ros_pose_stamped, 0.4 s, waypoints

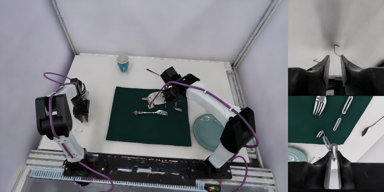R 326 -122 167, 29 16 -94, 87 36 33, 12. L 261 359 29, -2 0 -100, 12 -99 0, 24. Camera -162 28 930, 55 0 -84, 1 -100 1
right_pose: {position: {x: 0.3263, y: -0.1222, z: 0.1667}, orientation: {x: 0.548, y: 0.819, z: 0.148, w: 0.080}}
right_gripper: {position: 0.0122}
left_pose: {position: {x: 0.2606, y: 0.3587, z: 0.0289}, orientation: {x: -0.998, y: -0.060, z: 0.009, w: 0.000}}
left_gripper: {position: 0.0240}

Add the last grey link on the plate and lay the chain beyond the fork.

right_pose: {position: {x: 0.3436, y: -0.0646, z: 0.1307}, orientation: {x: 0.565, y: 0.803, z: 0.167, w: 0.089}}
right_gripper: {position: 0.0052}
left_pose: {position: {x: 0.2612, y: 0.3582, z: 0.0296}, orientation: {x: -0.998, y: -0.063, z: 0.009, w: -0.003}}
left_gripper: {position: 0.0243}
